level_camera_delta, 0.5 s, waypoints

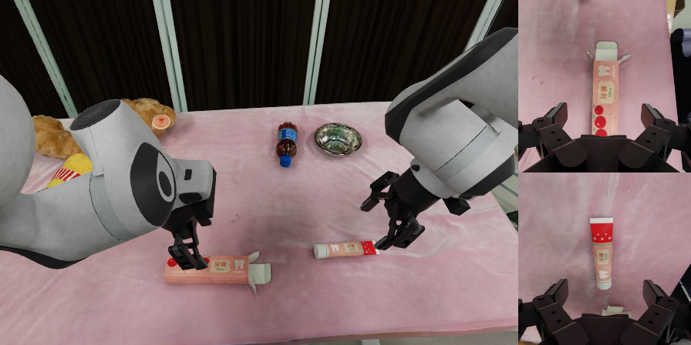R 235 621 421, -45 89 -4, 11 0 -99, 85. L -98 601 367, 32 95 1, 2 1 -100, 85. Camera 725, 1 74 67, 100 -1 0

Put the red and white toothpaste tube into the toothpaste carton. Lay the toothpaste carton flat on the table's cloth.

R500514505499498507500 L508515504499501497500
